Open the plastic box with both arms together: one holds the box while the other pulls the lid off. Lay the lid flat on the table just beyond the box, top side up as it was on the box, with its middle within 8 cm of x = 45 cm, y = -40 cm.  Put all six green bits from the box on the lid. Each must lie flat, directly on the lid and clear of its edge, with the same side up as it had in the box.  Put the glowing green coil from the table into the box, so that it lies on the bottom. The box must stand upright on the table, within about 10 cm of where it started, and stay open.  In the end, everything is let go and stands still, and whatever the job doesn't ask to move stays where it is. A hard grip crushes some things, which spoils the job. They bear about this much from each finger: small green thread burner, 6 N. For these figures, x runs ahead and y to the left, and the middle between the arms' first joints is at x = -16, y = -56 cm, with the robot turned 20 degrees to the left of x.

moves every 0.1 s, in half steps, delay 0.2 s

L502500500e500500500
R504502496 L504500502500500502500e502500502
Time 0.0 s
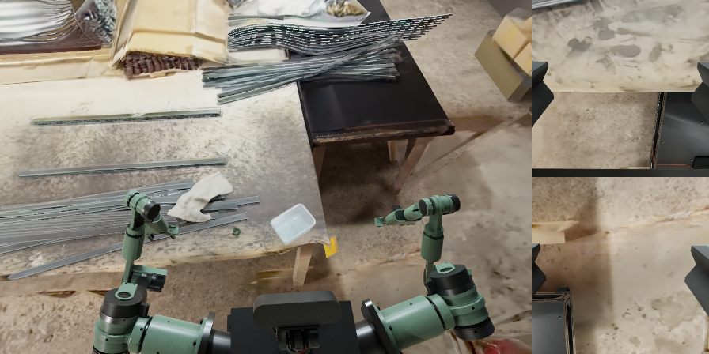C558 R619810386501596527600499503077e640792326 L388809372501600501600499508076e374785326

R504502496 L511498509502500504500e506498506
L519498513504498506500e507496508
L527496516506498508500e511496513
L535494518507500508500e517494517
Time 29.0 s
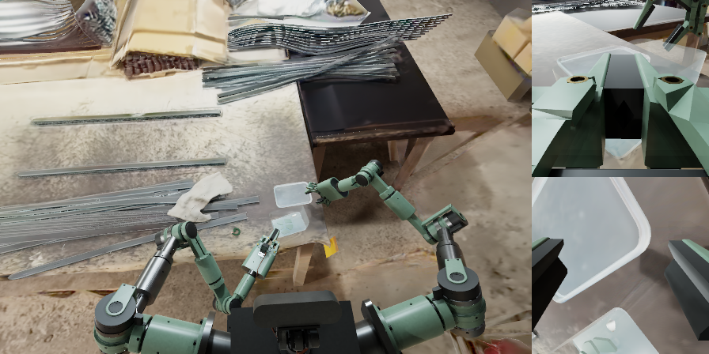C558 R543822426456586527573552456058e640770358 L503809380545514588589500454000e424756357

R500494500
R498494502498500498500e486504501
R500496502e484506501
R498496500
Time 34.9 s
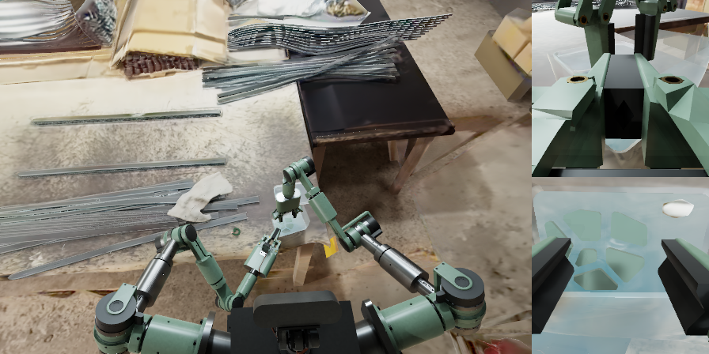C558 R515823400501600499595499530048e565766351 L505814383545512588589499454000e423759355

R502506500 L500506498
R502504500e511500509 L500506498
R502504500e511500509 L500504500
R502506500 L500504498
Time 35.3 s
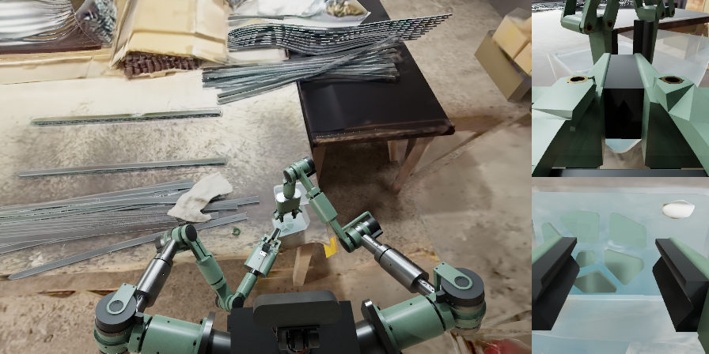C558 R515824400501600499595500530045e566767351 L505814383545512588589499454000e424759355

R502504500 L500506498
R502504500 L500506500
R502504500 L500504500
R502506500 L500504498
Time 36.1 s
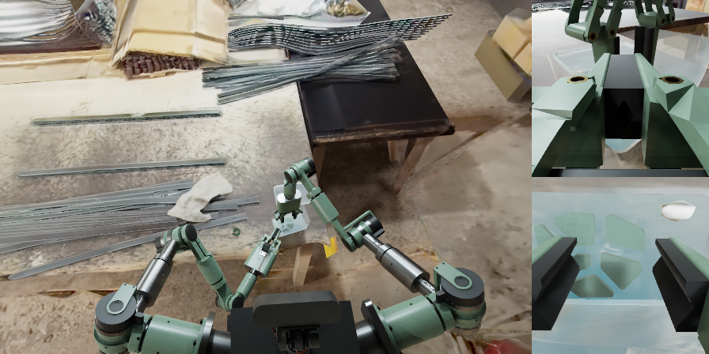C558 R515825401501600499595500530045e567767352 L505814383545512588589499454000e424759355

Re506496508 L500506498
L500506500
L500504498
L500504498
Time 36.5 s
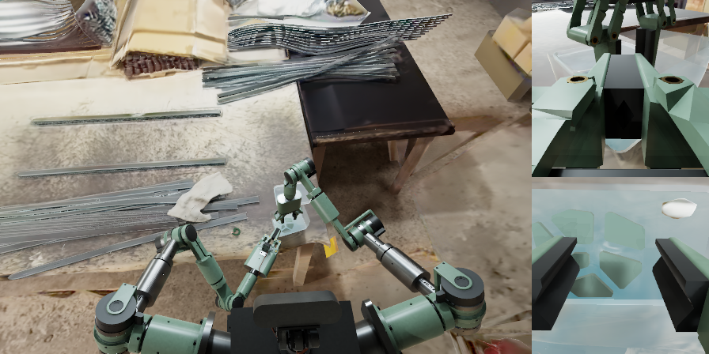C558 R516826400501600499595499530045e568768352 L505814383545512588589499454000e424759355

L500506500
L500506498
L500504498
L500504498
L498506500
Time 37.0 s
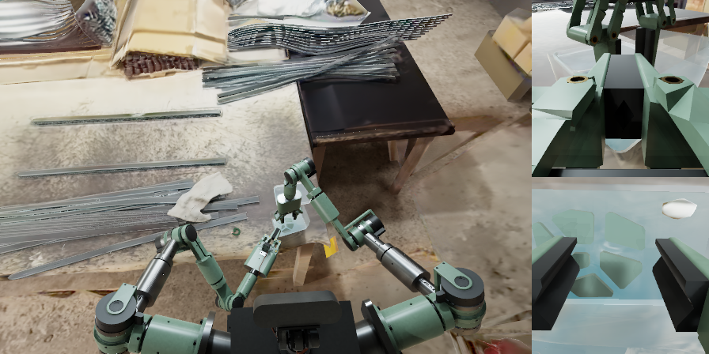C558 R516826400501600499595500530045e568767352 L505814383545512588589499454000e424759355

L498506500
L500504498
R503500510500500500460 L500504498
R505500520500500500460 L500504498
R503508512500500500467 L500504500
R502514502500500500487 L500504500
R500514500 L500506498
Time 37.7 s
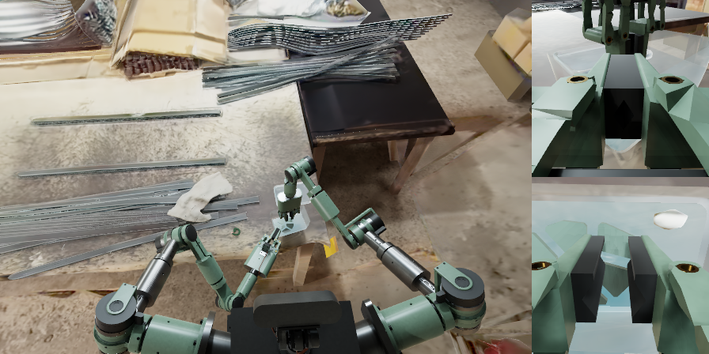C558 R516826403501600499595499530007e569766353 L505814383545512588589499454000e424759355

R500514500 L500504498
R500512500 L500504500
R500512500 L500506500
R500512500 L500504498
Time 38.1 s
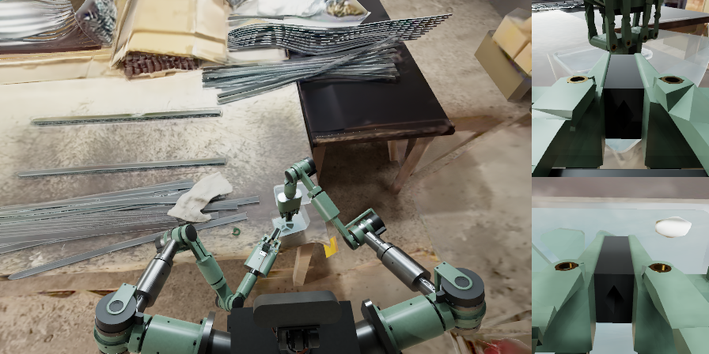C558 R516829403501600499595500530000e569767353 L505814383545512588589499454000e424759355

R502514498 L500504498
R510508499 L500506500
R516502501 L500506500
R512502501 L498504500
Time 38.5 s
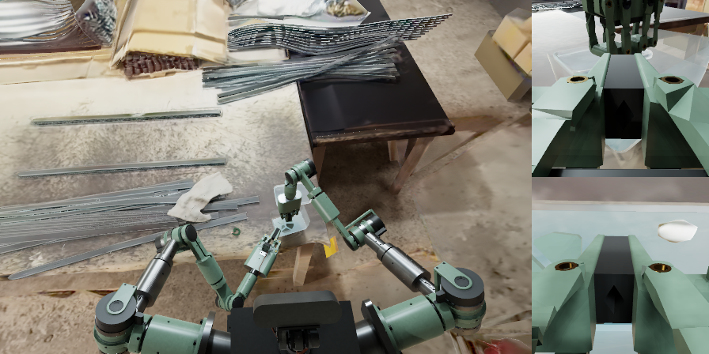C558 R516831403500600499595500530000e569768353 L505814383545512588589499454000e424759355

R512502501 L498504498
R514502501 L500506498
R514502501 L500504500
R510490501 L500504498
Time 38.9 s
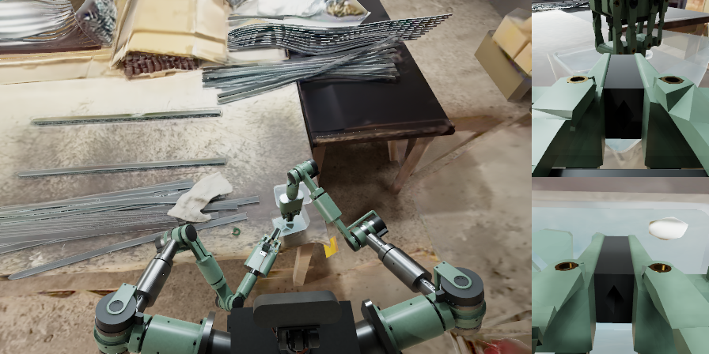C558 R518831403500600499595501530000e571769352 L505814383545512588589499454000e424759355

R504478500 L500504498
R498486500500500500538 L500504500
R496496500500500500538e504494508 L500504500
R496498500500500500532e504494508 L500504498
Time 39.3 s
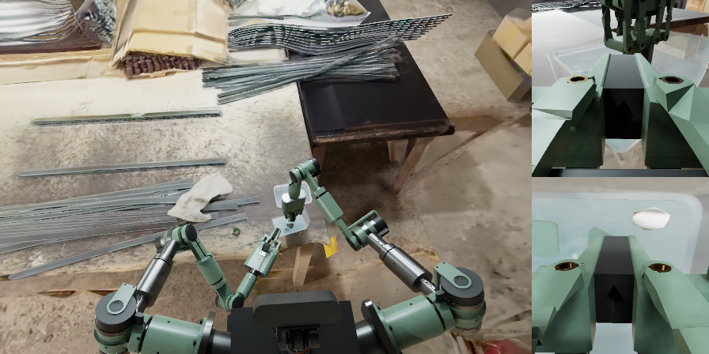C558 R520829403501600499595500530003e572769353 L505814383545512588589499454000e424759355

R498498502500500500512 L500506498
R500502500 L500506500
R500504500
R500506498 L500504498
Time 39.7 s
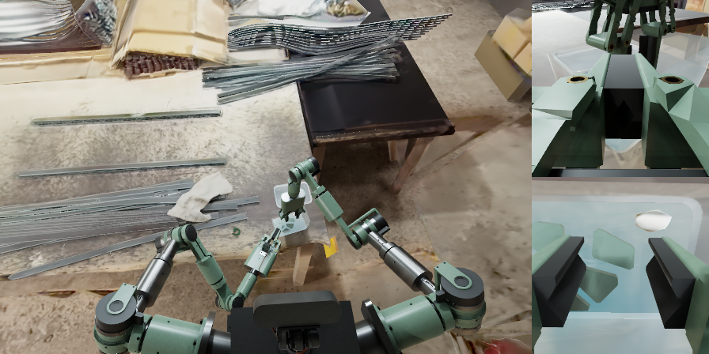C558 R520829403501600499595500530037e572768354 L505814383545512588589499454000e424759355

R500506498 L500504498
R500504500 L500504500
R500504500 L500504500
R500506500 L500506498
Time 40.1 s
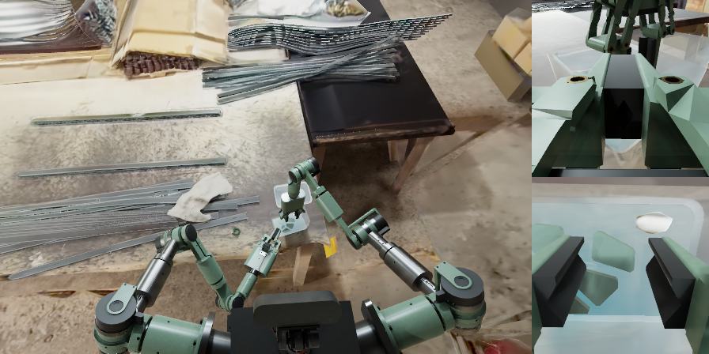C558 R520829403501600499595500530037e572768354 L505814383545512588589499454000e424759355

R500506500 L500506498
R500504498 L498504500
L498504500
L500504500
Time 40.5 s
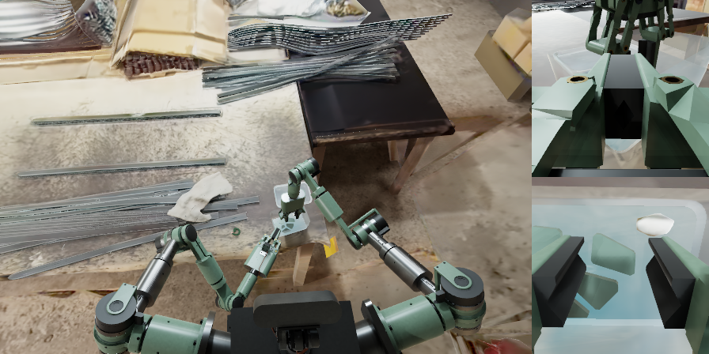C558 R520830404501600499595500530037e572769354 L505814383545512588589499454000e424759355

L500504498
L500506498
L500504500
L500504500
L500506498
L500504498
L500504500
L500506500
L500504498
L498504498
L498506500
R500500500500512500500 L500504500
R498502500500522500500 L500504498
R498504500500512500500 L500506498
L500504498
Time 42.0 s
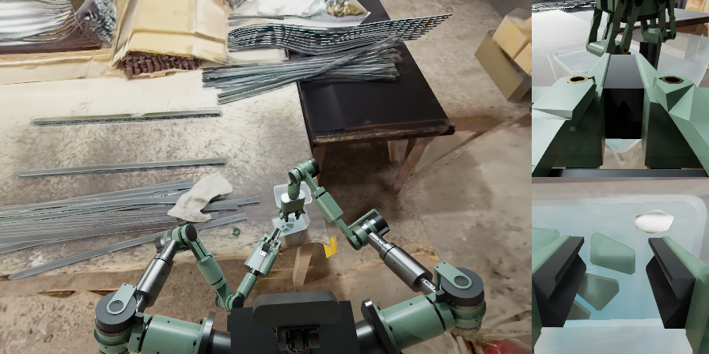C558 R520830403501600499597500524037e572769353 L505814383545512588589499454000e424759355

R500510500 L500504500
R500516500 L500506500
R500510498500500500495 L500504498
R500502500500500500495 L500504498
